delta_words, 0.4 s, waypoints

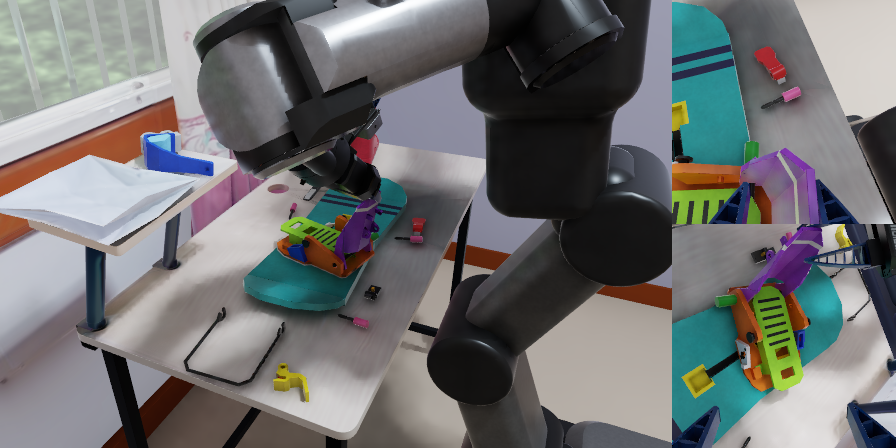R 48 329 1075, -18 72 -67, -65 -60 -47, 70. L 54 434 854, 47 65 60, 79 0 -61, 34. Camera 601, 0 50 87, 100 0 0

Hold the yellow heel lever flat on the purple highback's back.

R right 0 close 1 L left 41 up 4 away 30 tipaway 0 open 1
